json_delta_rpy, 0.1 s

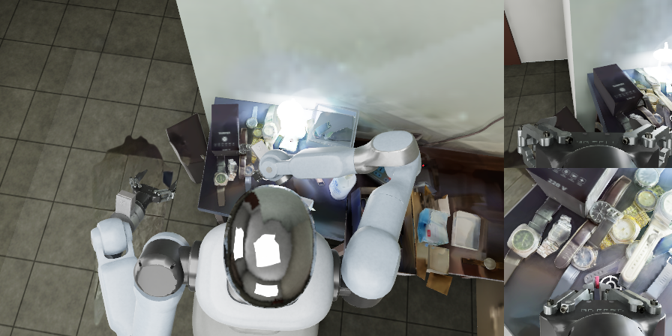R 382 19 200, 19 15 -97, 61 -79 0, 8. L 296 334 400, 77 -21 -61, -26 -97 0, 103. Camera -46 21 1590, 31 2 -95, 7 -100 0

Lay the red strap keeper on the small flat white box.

{"right": {"position": {"x": 1.8, "y": -1.3, "z": 0.0}, "rotation": {"roll": 0.0, "pitch": 0.1, "yaw": -0.2}, "grip": 0.00}}
